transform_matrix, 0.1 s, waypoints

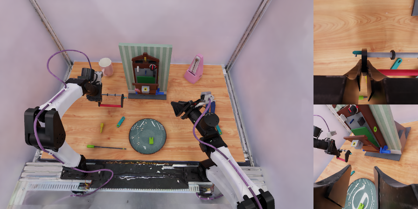R 281 -156 251, 86 51 2, 45 -73 -52, 44. L 374 264 110, 44 -7 -90, -5 -100 5, 8. Camera -120 -49 917, 50 -1 -86, 1 -100 2
right matrix: 0.253 0.446 0.858 0.281 -0.454 -0.729 0.513 -0.156 0.854 -0.520 0.018 0.251; gripper: 0.044
left matrix: 0.899 -0.053 0.435 0.374 -0.025 -0.997 -0.069 0.264 0.438 0.051 -0.898 0.110; gripper: 0.008

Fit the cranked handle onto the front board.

right matrix: 0.292 0.320 0.901 0.273 -0.562 -0.705 0.433 -0.147 0.774 -0.633 -0.026 0.240; gripper: 0.030
left matrix: 0.816 -0.111 0.567 0.368 -0.009 -0.984 -0.179 0.216 0.578 0.141 -0.804 0.143; gripper: 0.000
